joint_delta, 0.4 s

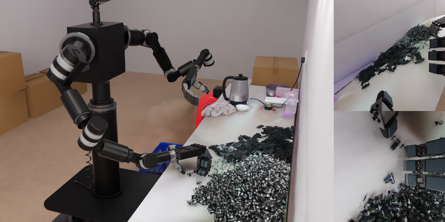R joints 136 -48 -165 -54 34 -28 13, 514 -179 20, 10 -9 -99, -98 -20 -8, 43, tips -109 -64 132, -109 -111 131, -86 -132 132, -62 -151 125. L joints -83 -44 -144 93 -99 -135 -28, 421 437 234, 94 0 -35, 1 -100 3, 114, tips -112 41 144, -161 175 130, -136 197 130, -109 215 121. Camera 932 -1682 907, -32 88 -34, 94 34 0

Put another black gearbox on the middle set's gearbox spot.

R490485517530454484531499t500500500i500500500m500500500r500500500 Li500500500m501499500r501499500
